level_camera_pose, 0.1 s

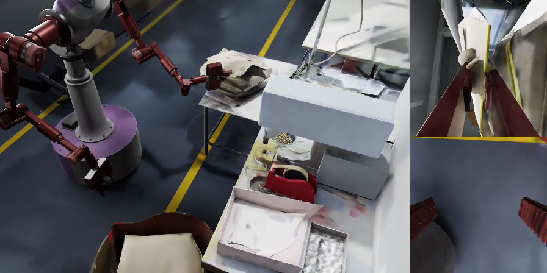R -548 1474 1144, 20 98 -6, -34 1 -94, 92. L 156 1105 1741, 90 6 44, -5 100 -3, 9. Base. Camera 1058, 0 69 73, 100 0 0
R363868536520598494466501406092 L539776685590506544495600497009 B500500500

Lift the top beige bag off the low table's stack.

L537767684590506544495600497000
